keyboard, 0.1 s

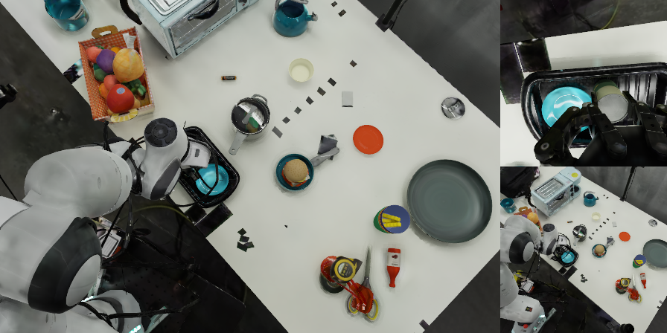R -186 1130 264, 0 100 1, -61 -1 79, 41. Camera 1179, 0 97 23, 100 0 0

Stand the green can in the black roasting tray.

> w1 z39
